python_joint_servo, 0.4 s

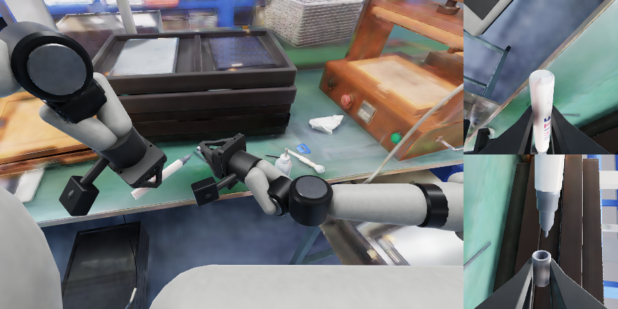R joints -39 42 -82 -129 -52 31 2, 420 118 107, 63 76 -15, 10 11 99, 14. L joints -76 88 -73 -138 -96 -63 -2, 323 204 118, 17 -14 -97, 64 77 0, 15. Torso joints 474. Base. Camera 63 60 455, 70 0 -72, 0 -100 0
right.servo_j([-0.681, 0.731, -1.431, -2.244, -0.908, 0.543, 0.029])
right.gripper.move(0.014)
left.servo_j([-1.327, 1.543, -1.275, -2.413, -1.668, -1.098, -0.039])
left.gripper.move(0.015)
torso.move(0.474)
base.move(0.000, 0.000, 0.000)

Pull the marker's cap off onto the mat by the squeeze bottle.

right.servo_j([-0.671, 0.731, -1.431, -2.252, -0.918, 0.544, 0.023])
right.gripper.move(0.000)
left.servo_j([-1.327, 1.544, -1.280, -2.413, -1.668, -1.100, -0.039])
left.gripper.move(0.000)
